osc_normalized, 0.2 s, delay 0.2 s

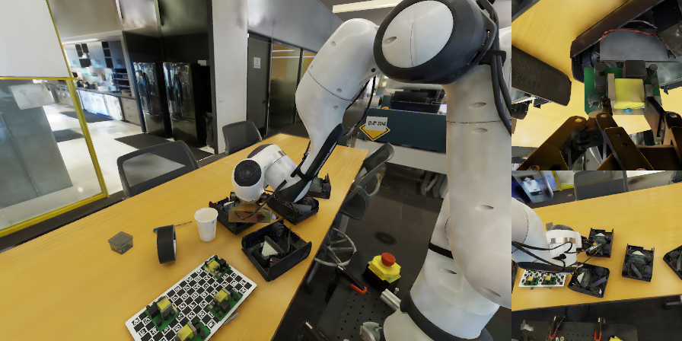R 594 -53 137, 46 -52 -72, 75 66 1, 35. Camera 117 462 603, 59 -68 -42, -74 -67 4

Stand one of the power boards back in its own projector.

[0.000, 0.002, -0.032, -0.005, -0.005, -0.014, 0.99]
